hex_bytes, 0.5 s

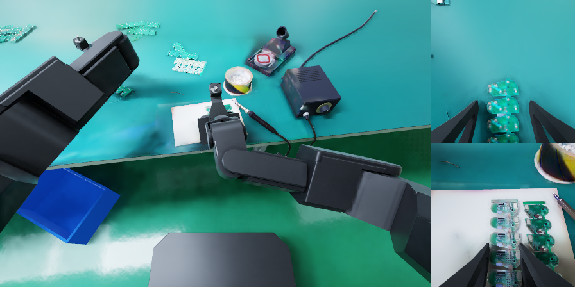R -1 445 321, -13 71 69, 98 1 18, 36. L -343 443 485, -44 86 26, 51 0 86, 61. Base. Camera 460, 0 87 50, 100 0 0

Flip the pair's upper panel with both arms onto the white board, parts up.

80C7F77E98138027E67D87E37ED81F7FE7E27F1B1F800800800
